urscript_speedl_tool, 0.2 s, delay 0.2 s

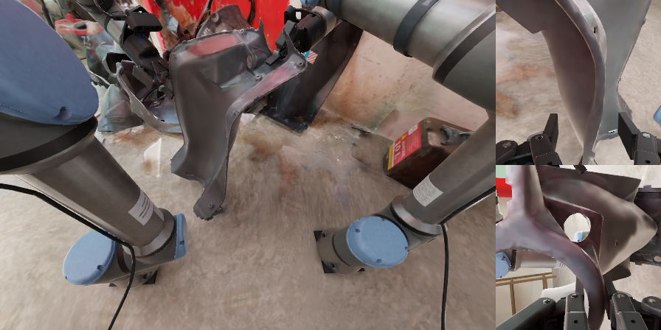R 72 224 493, -74 36 -57, 27 93 23, 19. L -202 289 452, 66 56 -49, -43 -24 -87, 57. Camera 659, 2 83 55, 100 -2 0

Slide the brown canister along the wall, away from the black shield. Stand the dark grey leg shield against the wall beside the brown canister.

speedl(in_tool([0.000, 0.000, 0.000, 0.00, 0.00, 0.00]), a=5) # right
rq_move(254) # right
speedl(in_tool([0.004, 0.003, -0.146, 0.00, 0.00, 0.00]), a=5) # left
rq_move(91) # left
